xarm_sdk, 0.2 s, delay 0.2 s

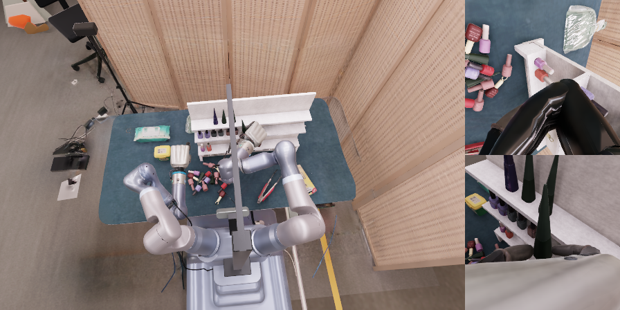R 465 -62 347, 66 51 -55, 67 -73 13, 22, tips -11 94 114, -30 116 140, -36 77 107, -45 70 82, -59 66 70. L 418 204 248, 55 -31 -77, 82 3 57, 18, tips -1 92 112, 17 113 143, 21 79 91, 37 76 80, 50 77 62. Camera -143 14 1289, 46 -1 -89, -4 -100 0
right.set_servo_cartesian([465.5, -61.8, 346.9, 167.2, -55.5, 53.3])
right.set_gripper_position(192)
right.move_thumb(-11.0, 94.1, 113.9)
right.move_index(-30.2, 116.2, 139.9)
right.move_middle(-36.3, 76.7, 106.9)
right.move_ring(-45.4, 69.6, 81.5)
right.move_little(-58.9, 66.0, 69.5)
left.set_servo_cartesian([417.5, 203.7, 247.8, 143.5, 15.8, 80.8])
left.set_gripper_position(159)
left.move_thumb(-0.9, 92.4, 112.0)
left.move_index(17.3, 113.0, 143.0)
left.move_middle(21.3, 78.9, 90.8)
left.move_ring(36.9, 76.1, 80.4)
left.move_little(49.6, 77.3, 62.0)

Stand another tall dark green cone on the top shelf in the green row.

right.set_servo_cartesian([510.7, -62.5, 368.4, 179.6, -62.0, 27.7])
right.set_gripper_position(0)
right.move_thumb(-11.1, 94.0, 114.0)
left.set_servo_cartesian([417.4, 203.8, 247.7, 143.5, 15.8, 80.8])
left.set_gripper_position(212)
left.move_thumb(-1.0, 92.5, 111.8)
left.move_index(17.3, 112.9, 142.9)
